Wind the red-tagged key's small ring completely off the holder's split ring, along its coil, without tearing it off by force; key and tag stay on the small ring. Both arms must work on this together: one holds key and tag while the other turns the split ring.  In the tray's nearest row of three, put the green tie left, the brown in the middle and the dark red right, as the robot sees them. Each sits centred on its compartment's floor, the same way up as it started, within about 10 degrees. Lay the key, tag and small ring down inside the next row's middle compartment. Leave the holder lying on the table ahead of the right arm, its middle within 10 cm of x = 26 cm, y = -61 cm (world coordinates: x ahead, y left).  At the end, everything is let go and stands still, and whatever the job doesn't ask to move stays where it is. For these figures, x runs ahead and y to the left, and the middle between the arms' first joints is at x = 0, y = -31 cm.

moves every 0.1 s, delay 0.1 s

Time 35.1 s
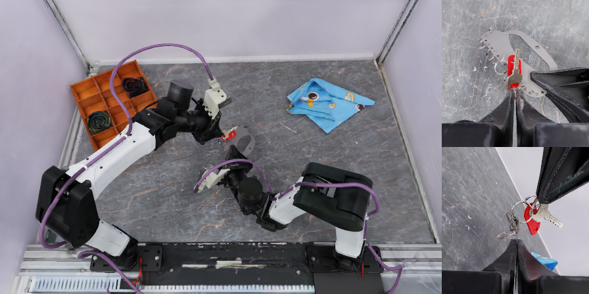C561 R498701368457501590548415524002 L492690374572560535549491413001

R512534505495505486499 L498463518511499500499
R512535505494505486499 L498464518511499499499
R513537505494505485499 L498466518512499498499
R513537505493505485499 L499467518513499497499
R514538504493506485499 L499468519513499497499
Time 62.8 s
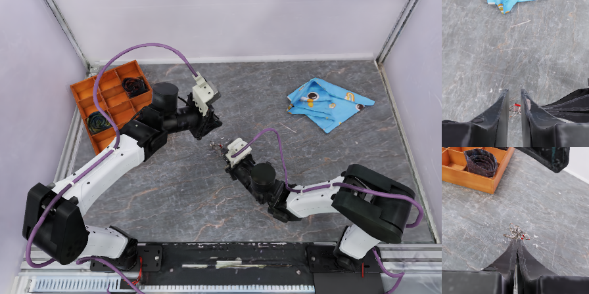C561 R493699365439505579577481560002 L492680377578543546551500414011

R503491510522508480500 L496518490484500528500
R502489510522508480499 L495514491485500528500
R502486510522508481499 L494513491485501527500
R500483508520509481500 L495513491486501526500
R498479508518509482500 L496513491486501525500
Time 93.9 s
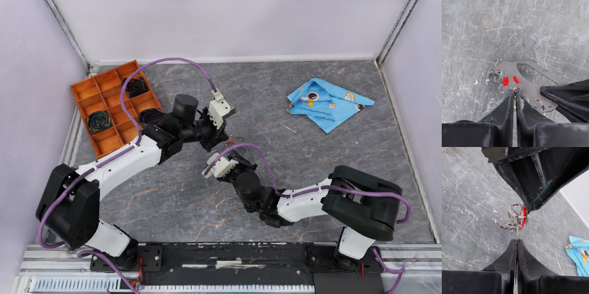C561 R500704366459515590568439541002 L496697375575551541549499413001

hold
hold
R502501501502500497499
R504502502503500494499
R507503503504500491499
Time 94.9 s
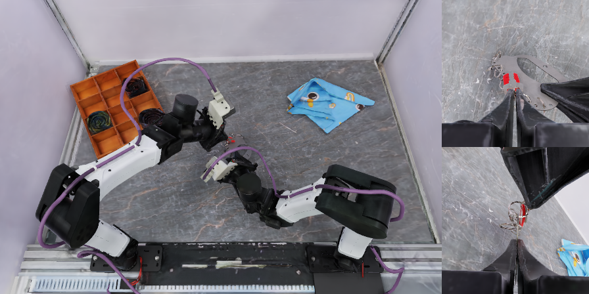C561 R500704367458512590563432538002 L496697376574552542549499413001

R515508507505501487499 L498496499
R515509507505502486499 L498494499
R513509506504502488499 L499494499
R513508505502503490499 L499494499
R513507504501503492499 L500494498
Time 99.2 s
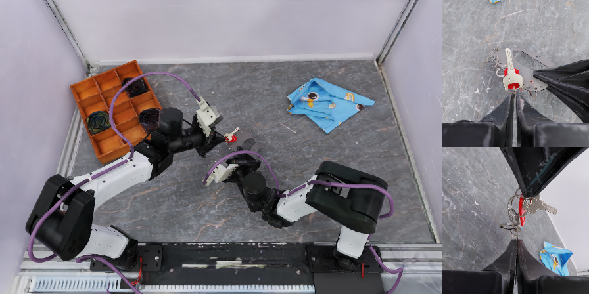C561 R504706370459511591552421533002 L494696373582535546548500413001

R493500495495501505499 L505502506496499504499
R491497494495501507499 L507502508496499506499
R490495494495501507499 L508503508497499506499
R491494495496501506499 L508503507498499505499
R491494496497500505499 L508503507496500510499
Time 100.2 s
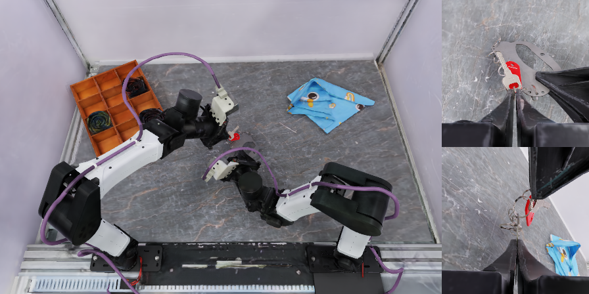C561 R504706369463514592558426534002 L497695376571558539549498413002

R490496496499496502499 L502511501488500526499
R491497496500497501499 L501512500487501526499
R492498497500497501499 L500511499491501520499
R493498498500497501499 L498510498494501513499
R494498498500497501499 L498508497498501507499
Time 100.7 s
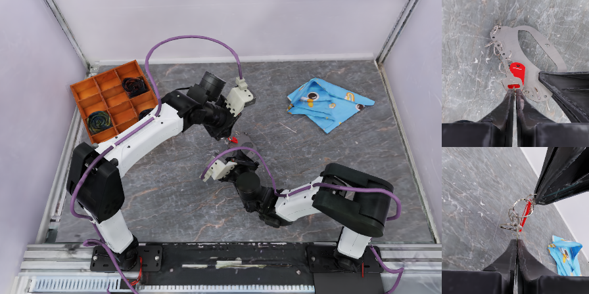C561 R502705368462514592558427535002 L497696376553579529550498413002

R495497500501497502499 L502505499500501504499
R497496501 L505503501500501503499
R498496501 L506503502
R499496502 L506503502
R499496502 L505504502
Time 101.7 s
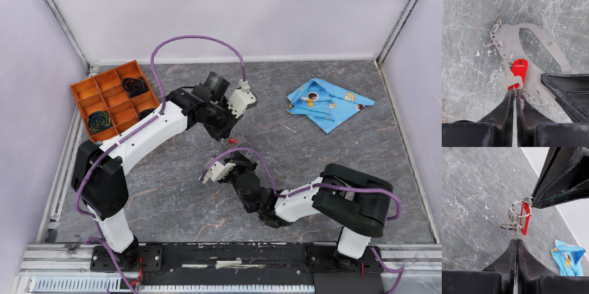C561 R501705368459514590558428537002 L497697377548583529550501413002

L503501498
L502501498
L502500498
L502500498
L502500498
L501500498
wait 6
R497500500500501498499
R494498499
R491496499501501497499
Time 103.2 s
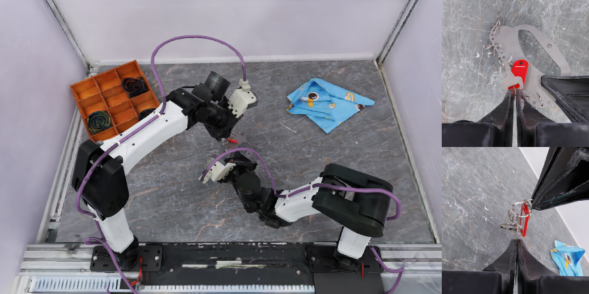C561 R501705368459513590558427537002 L497697377549582529550501413002

R489494499502501497499
R488493499502501497499
R489492500503500496499 L499502499
R490492501503500495499 L499502499498500502498
R489491502504500493499 L500502499498500503498
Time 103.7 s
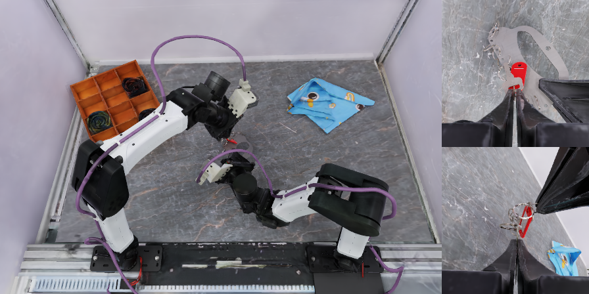C561 R499705368460513591555424535002 L497697377549582529550501413002

R488490503505500493499 L500502499497500505498
R488490503505501492499 L499501499497500506498
R488490502505500492499 L498501498496500506498
R488490501504500495499 L498501497497500505498
R489490500503500497499 L498500496498501503498
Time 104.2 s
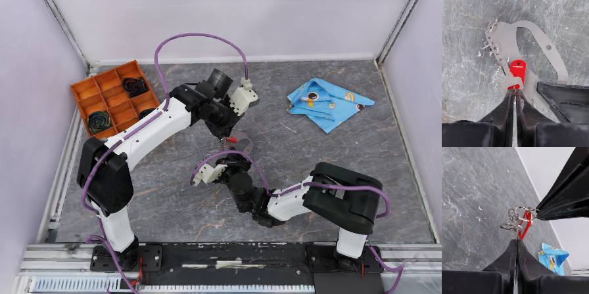C561 R498704369462513591548418532002 L497698378546584528551501414002

R490491499 L499501496498501503498
R491491499 L499500496
R492491499 L500500496
R492492500 L500501497
R493493500 L499502497
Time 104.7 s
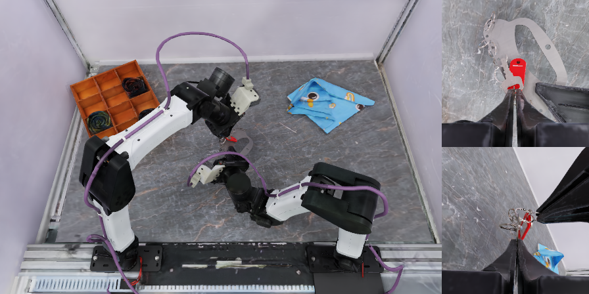C561 R497704369462513592545416530002 L497697378544586527550501414002

R496496500 L499502498
hold
hold
hold
hold
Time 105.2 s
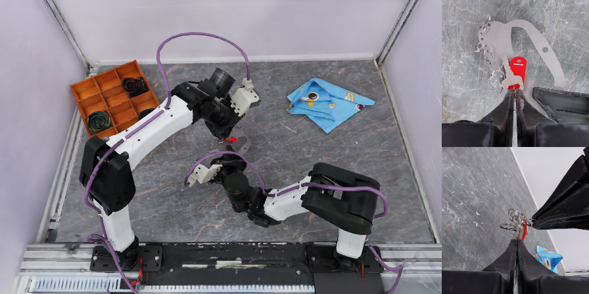C561 R496702369462512592546416530002 L497698377544586526550501413002

hold
R500500500503499496499 L501501500498500502499
R500500501506499491499 L501501500497500505499
R500500501508500487499 L502501500495500508498
R500498501510499486499 L501501500495500510499
R499496500510499486499 L499500499495500510498
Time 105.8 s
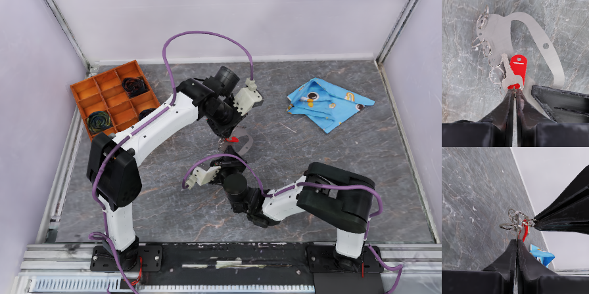C561 R496704369464512593537411526002 L498698377539589522550500413002

R498494499511498486499 L498499499495499510499
R497495499511497486499 L497499498495499510498
R497495499511497485499 L497498498495499510498
R497496499511497485499 L497499498495499510498
R498496498511497484499 L497499498495499509498
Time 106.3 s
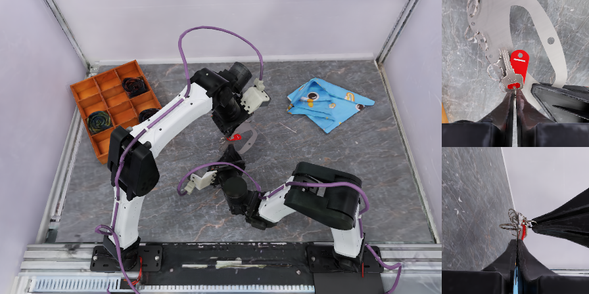C561 R497704370467508594519403515002 L498699378527595516549500413002

R498496498511497484499 L497499497495499508499
R497496497510497484499 L497499497496499508498
R498496497510497484499 L497498497496499508499
R498497497510497484499 L497498497496499508498
R498497497511496483499 L497499496495499508499
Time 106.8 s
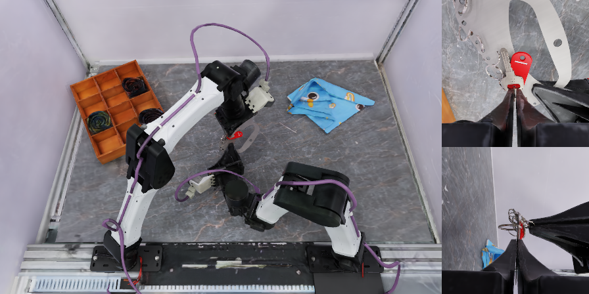C561 R497704371468505595499400504002 L498699379517598511549501413002

R497498497511496483499 L497500496495499508498
R497498497508496487499 L497499496497499505499
R497497497505495492499 L498499497498499503498
R497497497503495496499 L498497497
R497496497502495499499 L499497497
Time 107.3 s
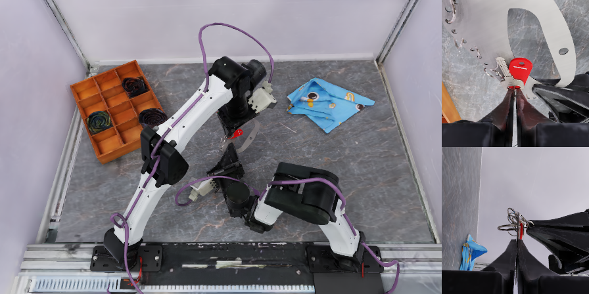C561 R498704371469502595482402496002 L498699378510599506548501412002

R497498497501495500499 L499499497
R497499497501495500499 L499500498
R498499497501496500499 L500500498
R498499498501497500499
hold
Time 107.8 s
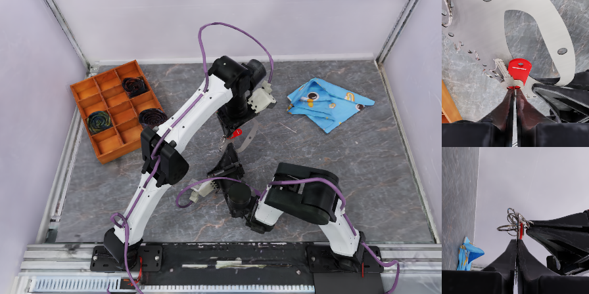C561 R497703370467501594482402494002 L497699378509599506548501412002

hold
hold
hold
hold
hold
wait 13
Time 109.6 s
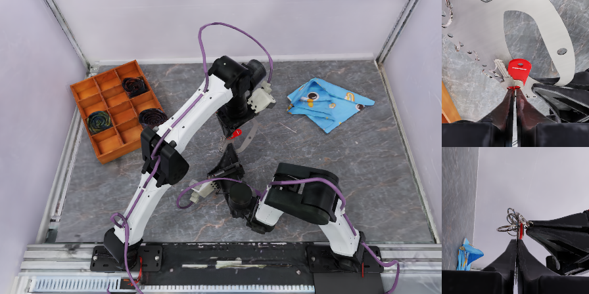C561 R497703370466500594482402494002 L497699377509599506549501413002

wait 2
L500500500
L499500499
L499500499501500499514
L499500500501500499507
R500496500 L499496500501500499506
R503495500 L495493497
R503495500 L493493496
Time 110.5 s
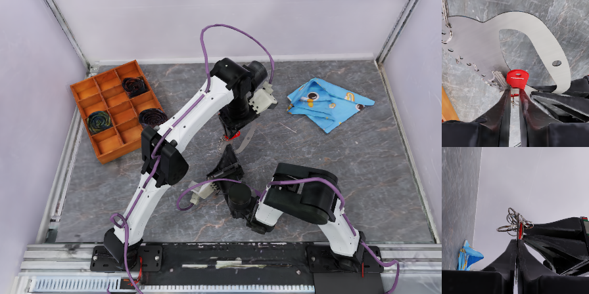C561 R496704370464502593480402494002 L499701378510599507549501413008

R504495500 L493493496
R504496500 L493494496
R503497500 L493496496
R503499501 L493498496
R503501501 L493498496502500496500
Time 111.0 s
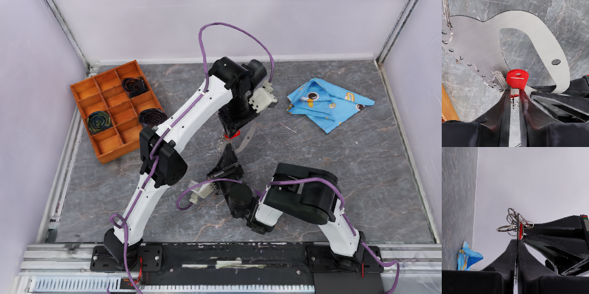C561 R496703370464500593483402493002 L499699378512599507549501413008

R503501501 L494497497505500490500
R503500501 L495494499509500484500
R503499501 L505491508514500479500
R503499501 L509493517516500476500
R503500501 L510495518516500476500
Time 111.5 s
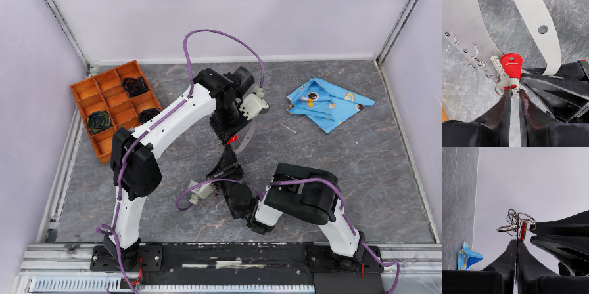C561 R496703370463500593482402493002 L494699372522597511549499413008

R502501501 L510496519515500476500
R502501501 L510494518516500476500
L510492518516501476500
L510491517516501476500
L510491517516501476500
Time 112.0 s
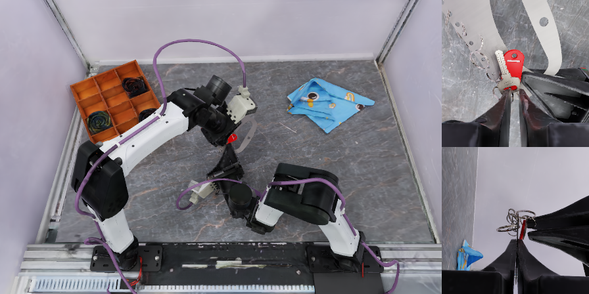C561 R496703370464500593482402493002 L494699372545586525550499413008

L509491516516501476500
L510491516512500482500
L510491517509500488500
L511492517505500492500
L507496513503500495500
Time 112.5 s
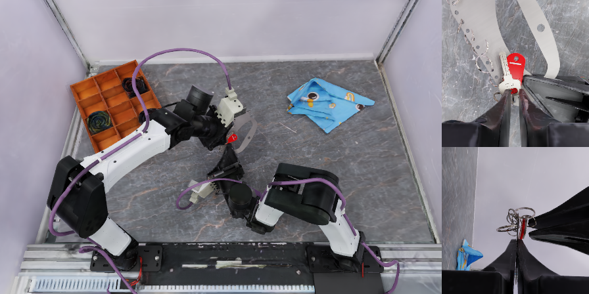C561 R496703370465500594482402493002 L495697373561571535549500413008

R499502500 L504500511502499497500
R499502500 L502501510
L502502508
L501504505
L501506503
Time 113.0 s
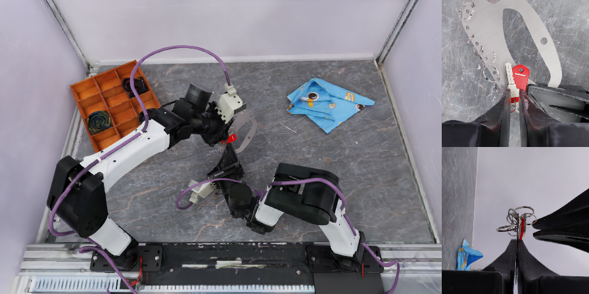C561 R496703370465500594482402493002 L496695375563568537550501413008

L500506501
L500505500
L499502499
hold
hold
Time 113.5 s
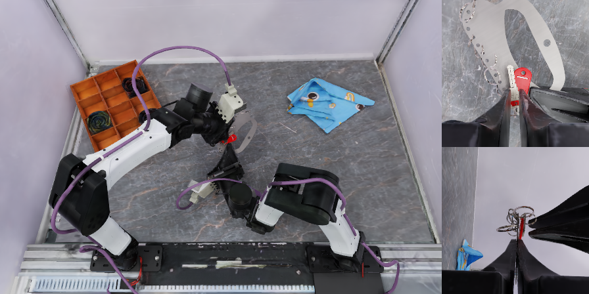C561 R496703370465500594482402493002 L496697376563568537550501413008

L498499498502500496500
L496498497505500491500
L494496496508500486500
L494487496510500483500
R500497500 L496485496511501482500
R500497500 L499483498512501481500
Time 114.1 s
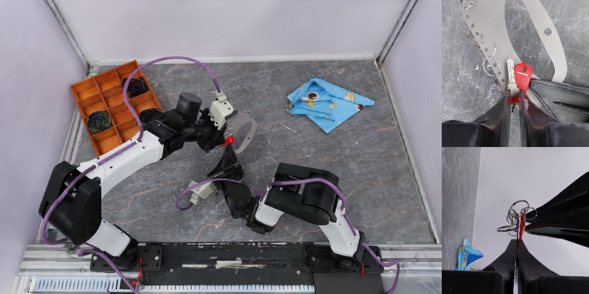C561 R496704370465502594480402494002 L493700374569560540551499414008

R500497500 L500483499513501480500
R500497500 L500483498513501480500
R500498500 L499484498513501480500
L499485498513501480500
L500486499510501485500
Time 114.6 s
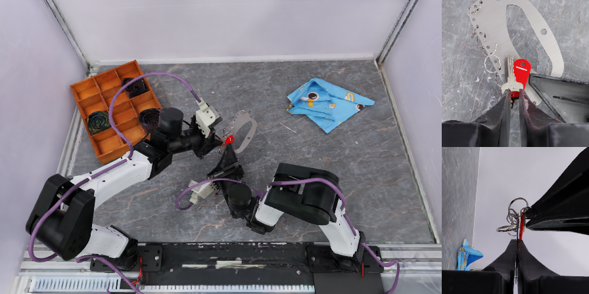C561 R496703370465501594481402494002 L491699373580538547551499414008

L502486500507501491500
L503487500504501495500
L502490500503500497500
R500503500 L501492499502500498500
R500504500 L500493499
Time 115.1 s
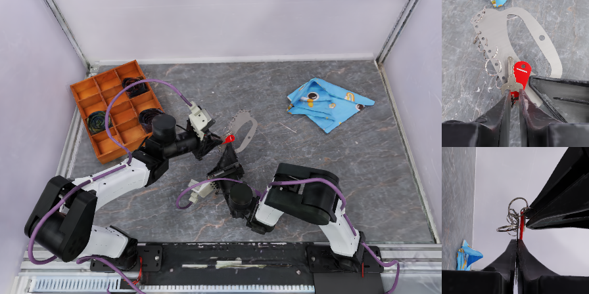C561 R496702370465499594484402493002 L492697373583528548550499414008

R500504500 L500494499
R500504500 L500494499
R500504500 L500495499
R500504500 L500497500
R500504500
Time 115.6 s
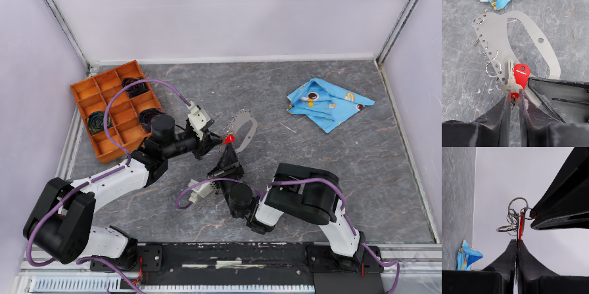C561 R496702370465499594484402493002 L491696373583526548550499414008

R500503500
R500503500
hold
hold
hold
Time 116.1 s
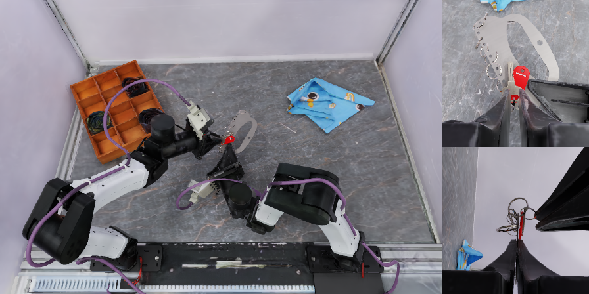C561 R496703370465500594482402493002 L492696373583526548550500414008

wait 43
L498500499
L495500499
L494500499
L494500499
L495500498
L495501497
L495500498
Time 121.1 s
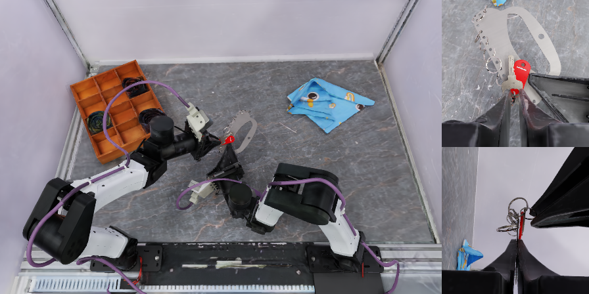C561 R496703370465500594482402493002 L490698372583528548551498414008

L496496500503500499500
L497494501503500499500
L498493501503501499500
L498493501503501499500
L498493501503501499500
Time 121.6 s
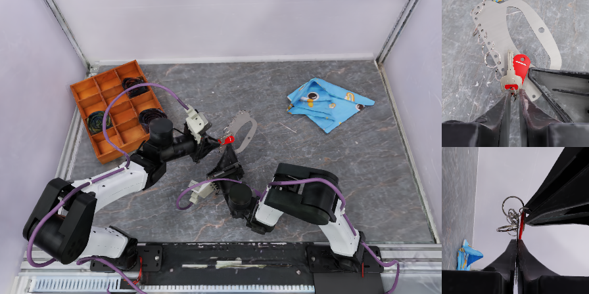C561 R496703370465500594482402493002 L490699372583528548551498414008

L499493501503500499500
L499494500
L499495500
L499495500
L500496500
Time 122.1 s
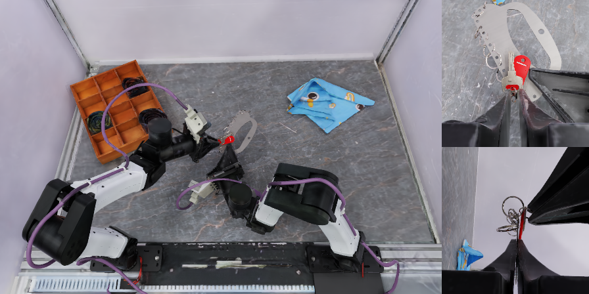C561 R496703370465500594482402493002 L489698372583527548550499414008

L500499500
hold
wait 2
L499501500502500495500
L498502499505500490500
L497502499508500485500
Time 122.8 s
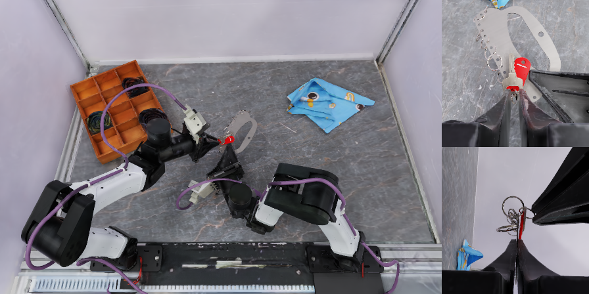C561 R496703370465500594482402493002 L489698372584524549550501414008

L499499500509500482500
L501495502510501480500
L502489502512501478500
L502484503510501482500
L503481502508501487500
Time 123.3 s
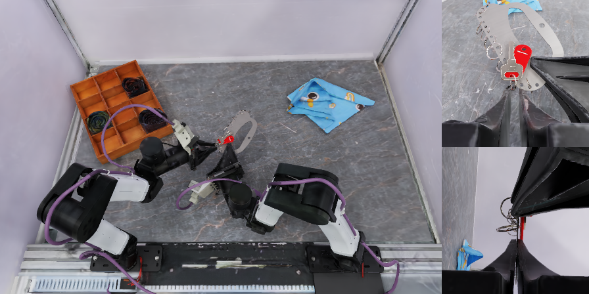C561 R496703370465500594482402493002 L487703371586506551551499414008

L503478502506501491500
L502486501503500494500
L501495501499500496500
L501499501498500498500
L500503501497500499500
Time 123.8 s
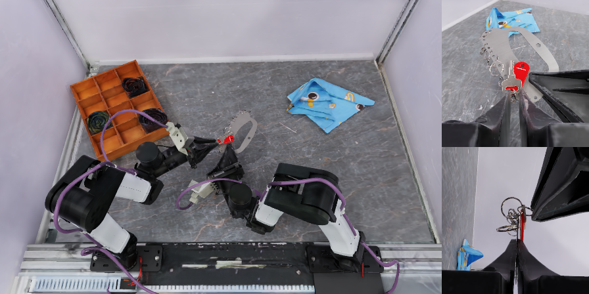C561 R496703370465500594482402493002 L488697371586494550550502413008

L500505501497500500500
L500505502
L500503501
L500501501499500500495
L500500501500500500495
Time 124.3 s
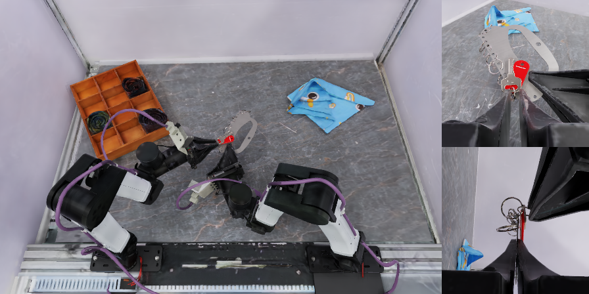C561 R496703370465500594482402493002 L488698371586494550550499413006

L500500501500500500495
hold
hold
hold
L501499501500500500504
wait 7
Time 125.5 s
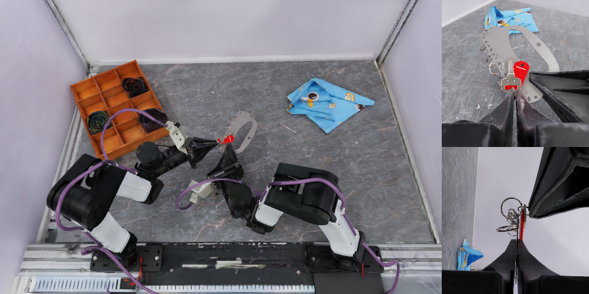C561 R496703370465500594482402493002 L488698372586494550550499413002

hold
hold
hold
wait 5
R500500500499500501499 L501499501497500506490
L503498501494500512498
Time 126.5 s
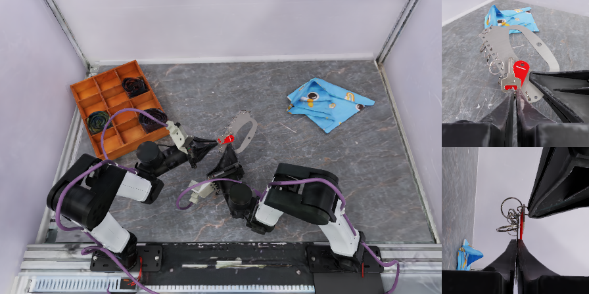C561 R496703370465500594482402493002 L488699372586495550550498413002

R500500500499500502499 L504496502491500517498
R500500500498500503499 L504499501490500521498
R500500500498499504499 L503512499487500524498
R500501500497500503499 L500517500486498525498
R500500500498500503499 L499517498487499526498
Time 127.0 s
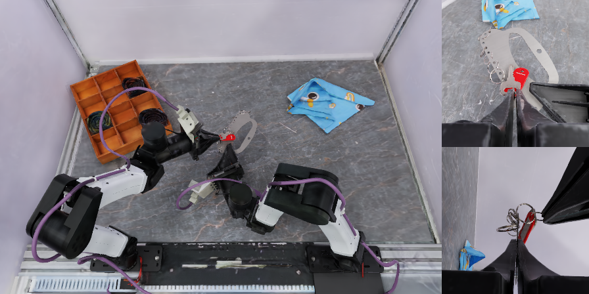C561 R496703370464500593484401494002 L490694374586514549549498413002

R500499500498500503499 L498515497487499526498
R500497500498500503499 L498513497488500525498
R500497500498500503499 L497513496489500525498
R500497500 L496513497492500519498
L496514497495500513498
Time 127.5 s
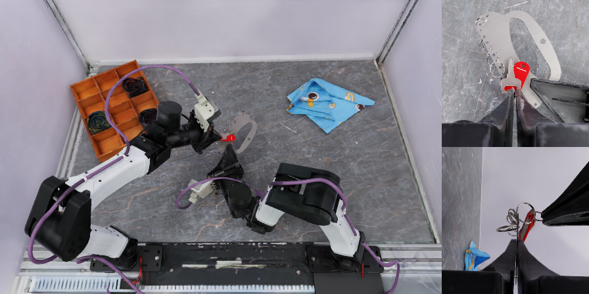C561 R496704370464502593487401497002 L491695375578543545551498414002

L495514496498500508498
L497511496499501506498
R500497500 L499507497500502504498
R500496500 L501505498501502503498
R500496500 L502503499
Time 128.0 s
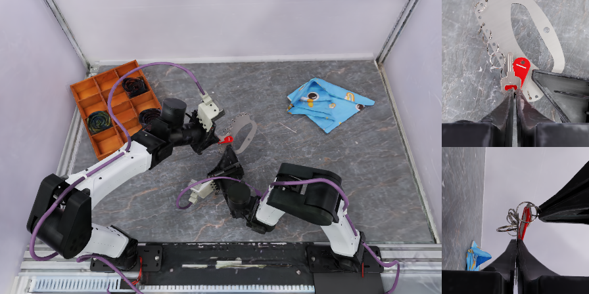C561 R496704370464503593486401498002 L490697374574551544552498414002

R500496500 L502502499
R500496500 L501502499
R500496500
R500496500
R500497500
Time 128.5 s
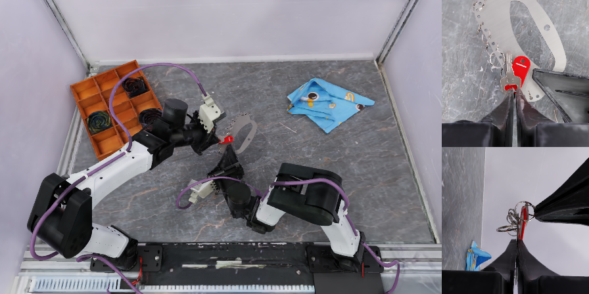C561 R496704370464503593486401498002 L490698374574552544551501414002

R500498500
hold
hold
hold
hold
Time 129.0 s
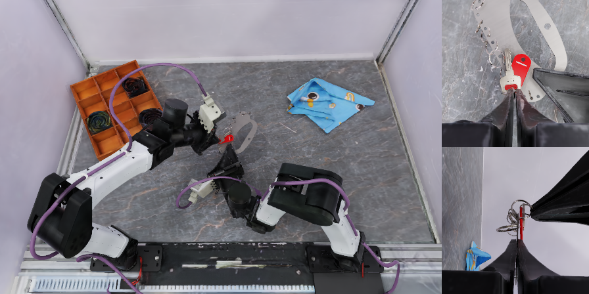C561 R496703370464502593488401497002 L490698374574552544551501414002

hold
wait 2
L501500500496500505498
R500501500500500501499 L502500500493500511498
L502500500490500516498
L500501500490500520498
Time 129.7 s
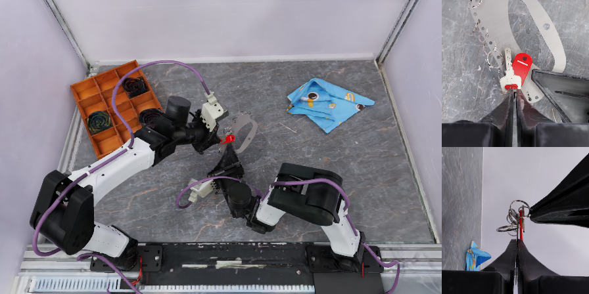C561 R497703370465502593488401497002 L491697374572556541550499413002

R499502500 L494507498489499522498
R499503500499500501499 L490510497488498524498
R499503500 L488511496488498525498
R499503501 L487509496488498525498
R499503501498500501499 L487509495488498526498
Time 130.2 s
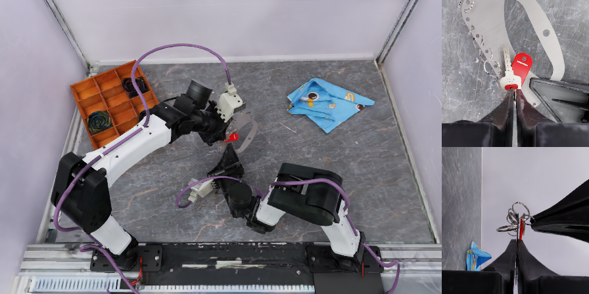C561 R497703370465501593490401497002 L494697375559574532549499413002

R499503500 L485509494487498526498
R499503500 L485509493487499526498
R499502500499500500499 L484508492487499526498
R499501500499500501499 L483507492487499526498
L483507491487499526498
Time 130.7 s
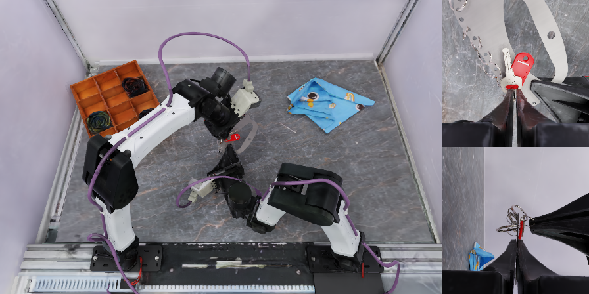C561 R497704370465502593491400498002 L496698376539590521549499413002

L482506491487499527498
R499500500499500501499 L481506490487499527498
L480504489490499522498
R499498500 L478502488493499516498
R499496500 L478499488495498511498
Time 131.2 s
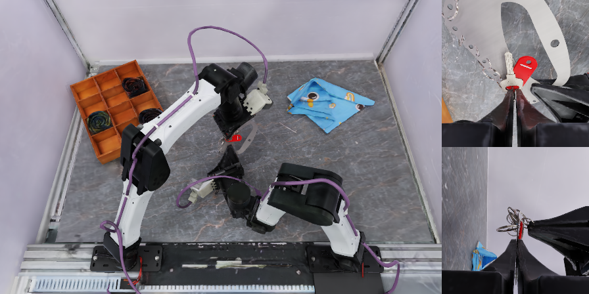C561 R497705370465504593490400500002 L497701377519598510548499412002

R499494500 L480497491497498509498
R499495500 L484497495498498507498
R500495500 L486497496499498506498
R500495500 L489497497499498505498
R500496500 L492497498500499503498
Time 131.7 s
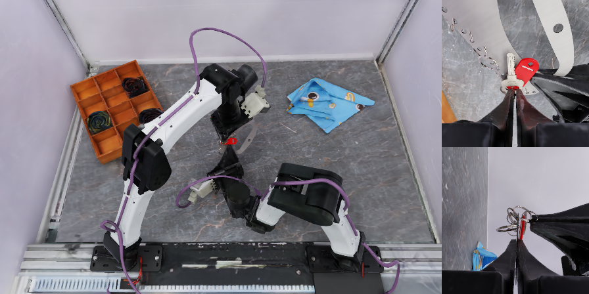C561 R496705370465504593491400500002 L493701375513599507548500412002

R500497500 L496498499
L499499501
hold
hold
hold
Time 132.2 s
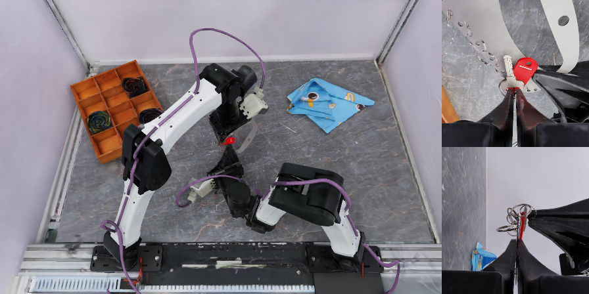C561 R496704370465503593492400500002 L492700374510599506549501413002

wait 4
L501499500
L503499501
L504498503
L506498504
L507501505
L506507504
L505510502497500502498
L504509500497500502498
